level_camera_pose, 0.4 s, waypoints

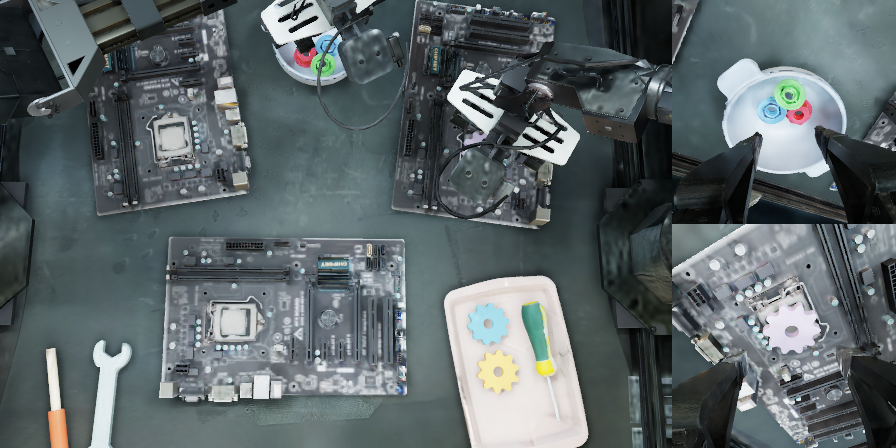R 224 802 261, 0 100 0, -84 0 54, 67. L 7 774 390, 0 100 0, -86 0 -51, 41. Camera 865, 3 98 19, 100 -3 0
R556700315500600500416500554067 L502694347500600500414500449041

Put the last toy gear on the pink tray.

R555709316504600497416505554067
